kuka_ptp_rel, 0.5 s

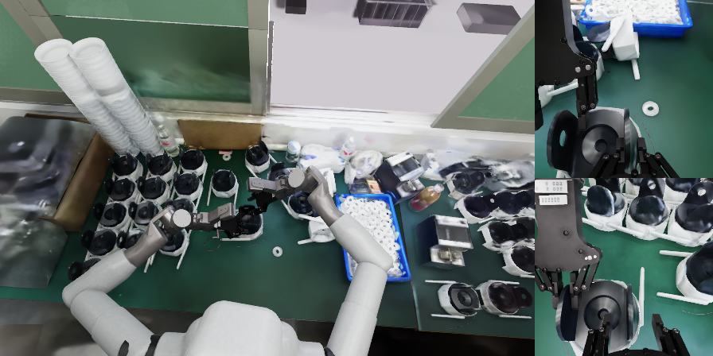R joints 80 27 -82 -67 38 20 68, 484 25 193, -12 68 -72, 99 16 0, 48. L joints -49 58 56 -111 -45 33 -42, 397 44 179, 13 -80 -59, -99 -17 1, 15. Camera 79 -39 1172, 48 1 -88, 6 -100 2

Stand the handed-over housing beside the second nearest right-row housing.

R: PTP_REL {A1 6.48, A2 9.50, A3 -9.62, A4 -20.14, A5 -4.50, A6 13.09, A7 -3.46}
R: GRIP(58.4)
L: PTP_REL {A1 5.82, A2 3.57, A3 -4.30, A4 -7.28, A5 -8.28, A6 5.02, A7 16.80}
L: GRIP(0.0)
